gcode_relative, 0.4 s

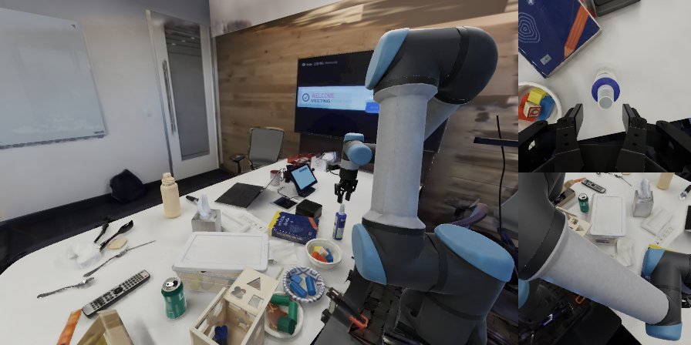R 368 -397 226, -1 1 -100, -32 -95 -1, 46. Camera 100 526 684, 61 -71 -36, -75 -66 1

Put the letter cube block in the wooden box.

G91 G1 X-0.4 Y0.3 Z8.4 A0.0 B0.0 C0.0 S46.1
